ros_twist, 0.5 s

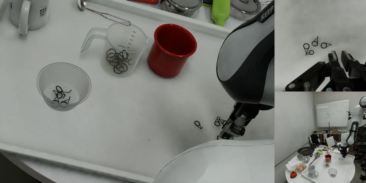R 413 -96 67, -1 -1 -100, -95 30 1, 15. Camera -93 177 705, 64 -11 -76, 14 -95 26

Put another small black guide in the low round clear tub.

twist: {linear: {x: 0.000, y: -0.007, z: -0.001}, angular: {x: 0.00, y: 0.01, z: 0.01}}
gripper: {position: 0.015}
